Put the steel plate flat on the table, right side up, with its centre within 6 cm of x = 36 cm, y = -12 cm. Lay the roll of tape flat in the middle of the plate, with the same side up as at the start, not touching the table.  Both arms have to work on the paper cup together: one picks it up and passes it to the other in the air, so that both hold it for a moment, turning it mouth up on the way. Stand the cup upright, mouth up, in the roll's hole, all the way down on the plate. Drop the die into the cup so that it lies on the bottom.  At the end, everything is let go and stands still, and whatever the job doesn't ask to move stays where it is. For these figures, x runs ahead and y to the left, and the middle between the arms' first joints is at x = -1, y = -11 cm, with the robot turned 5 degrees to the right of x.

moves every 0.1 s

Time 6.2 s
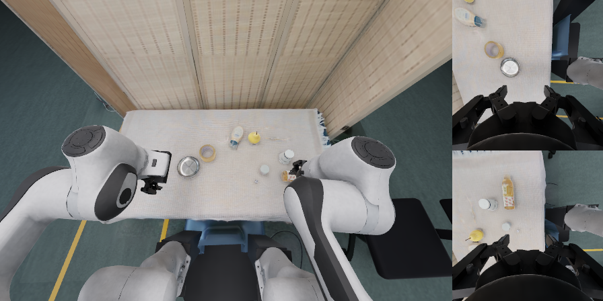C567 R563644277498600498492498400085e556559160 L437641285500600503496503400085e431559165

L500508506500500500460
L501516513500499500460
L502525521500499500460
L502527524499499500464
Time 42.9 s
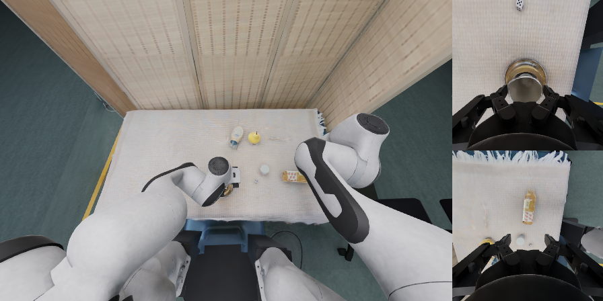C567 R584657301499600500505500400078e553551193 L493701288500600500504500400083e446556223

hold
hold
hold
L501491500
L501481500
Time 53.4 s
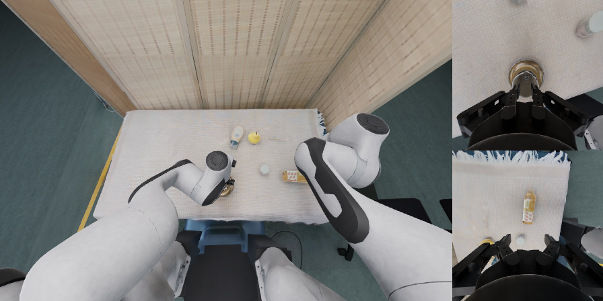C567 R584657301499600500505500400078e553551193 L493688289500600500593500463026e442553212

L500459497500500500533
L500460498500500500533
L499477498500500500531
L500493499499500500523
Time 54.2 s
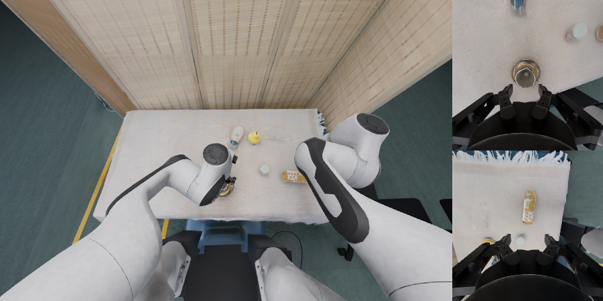C567 R584657301499600500505500400078e553551193 L493675288501600500593499463060e438552203

hold
hold
hold
hold
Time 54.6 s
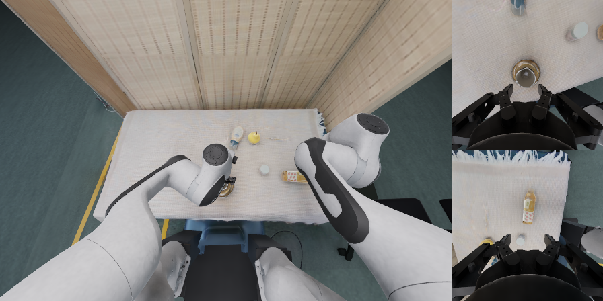C567 R584657301499600500505500400078e553551193 L493675288500600500593500463059e438552203

hold
hold
hold
hold
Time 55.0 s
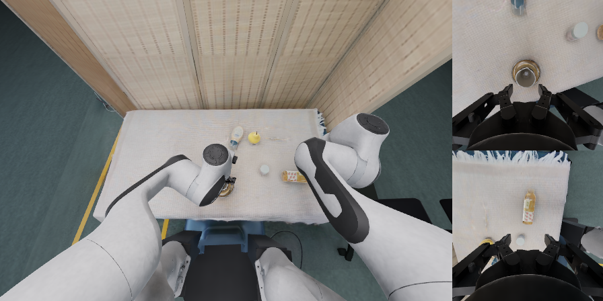C567 R584657301499600500505500400078e553551193 L493675288500600500593500463059e438552203

hold
hold
hold
hold
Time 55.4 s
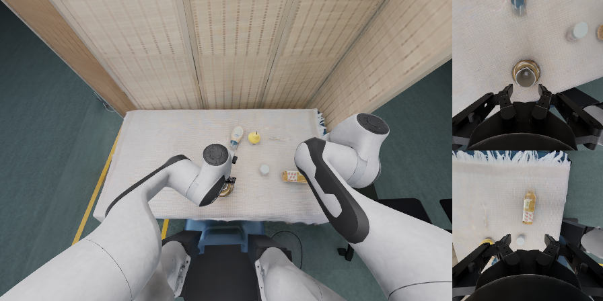C567 R584657301499600500505500400078e553551193 L493675288500600500593500463059e438552203

done
